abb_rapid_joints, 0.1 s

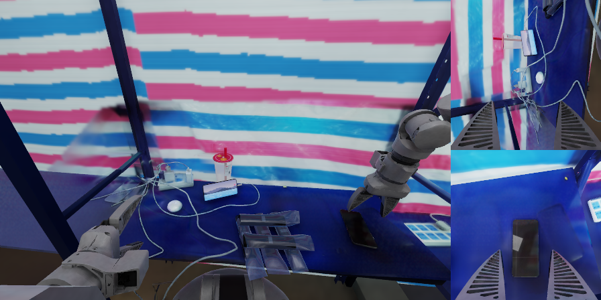R joints 33 -80 -128 -91 141 -57 -47, 231 -470 85, 18 -5 -98, -26 -97 0, 93. L joints 153 -17 -14 -164 83 -21 -27, 108 260 173, 93 0 -38, -38 3 -93, 119. Base. Camera -241 25 565, 89 0 -45, 0 -100 0
T_ROB_R: MoveAbsJ [32.7,-80.5,-128.4,-91.0,140.8,-57.4,-46.6], vmax, fine, tool0;
T_ROB_R: g_MoveTo 92.5;
T_ROB_L: MoveAbsJ [153.2,-17.2,-14.2,-164.4,82.6,-20.9,-26.7], vmax, fine, tool0;
T_ROB_L: g_MoveTo 119.1;
Set_base [0.0,0.0,0.0];

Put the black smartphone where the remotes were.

Stop;
